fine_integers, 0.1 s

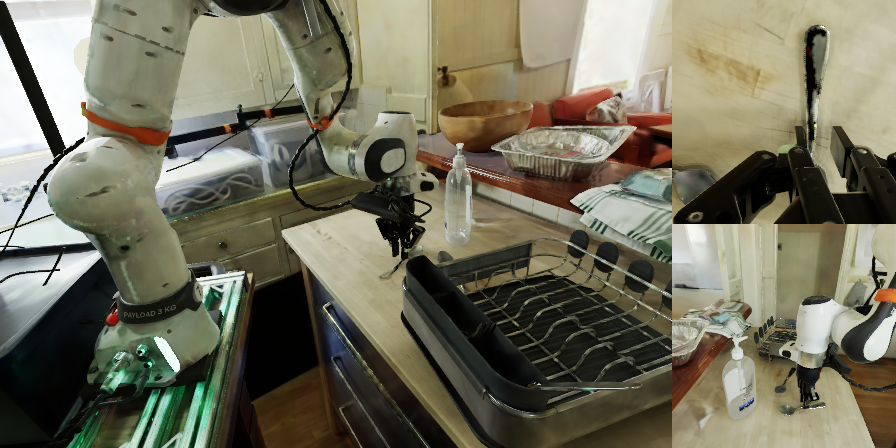R 479 226 32, -1 -1 -100, -61 79 0, 25. Camera 284 -546 509, 5 90 -43, 99 -11 -11
47861,22607,3225,10012,-29615,22,2452

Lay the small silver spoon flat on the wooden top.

48304,22813,2037,10092,-29773,-5,2385
